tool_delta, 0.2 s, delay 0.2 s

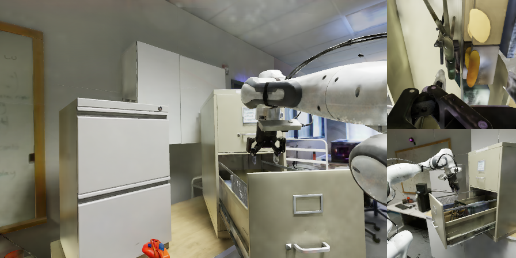R 278 128 747, -2 98 18, -100 -1 -3, 77. Camera 555, 0 -2 100, 100 3 0

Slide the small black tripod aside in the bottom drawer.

R512472513501504491499
